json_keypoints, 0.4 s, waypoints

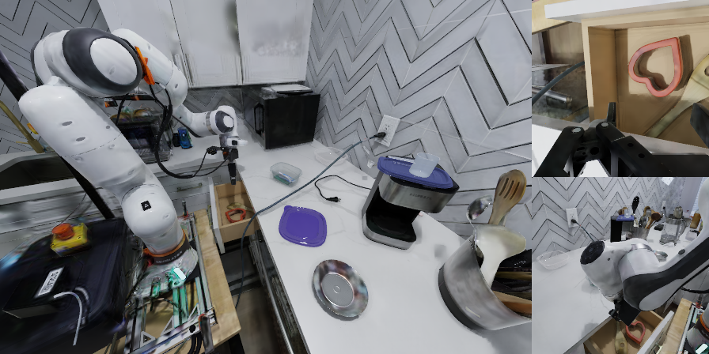R 297 185 24, -16 -43 -89, 17 88 -45, 70. Camera 157 -478 515, 35 74 -57, 90 -44 -2
{"arm": {"points": [315.8, 236.1, 131.0, 289.1, 145.1, 44.7, 304.1, 224.2, 3.9]}}

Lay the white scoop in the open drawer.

{"arm": {"points": [380.9, 130.0, 264.8, 345.2, 54.9, 167.2, 382.2, 131.2, 136.7]}}
